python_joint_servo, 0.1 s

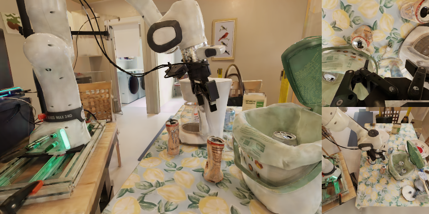R joints 12 3 -22 -145 9 161 -22, 512 -93 226, 24 0 -97, -7 100 -2, 88. Camera 285 -620 384, 11 96 -25, 99 -13 -5
arm.servo_j([0.210, 0.053, -0.388, -2.525, 0.165, 2.819, -0.376])
arm.gripper.move(0.088)

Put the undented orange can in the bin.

arm.servo_j([0.233, -0.021, -0.380, -2.597, 0.055, 2.740, -0.314])
